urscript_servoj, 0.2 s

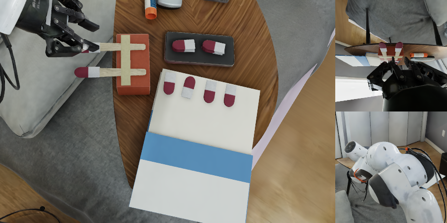R joints 39 17 -62 -114 -29 138 81, 588 -314 77, 10 -63 -77, 99 15 0, 40. Camera 299 -480 629, 27 0 -96, 10 -99 3
servoj([0.6795, 0.3001, -1.0880, -1.9884, -0.5018, 2.4135, 1.4186])
rq_move(139)

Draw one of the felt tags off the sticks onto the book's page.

servoj([0.6709, 0.3150, -1.0797, -2.0122, -0.5014, 2.4473, 1.4354])
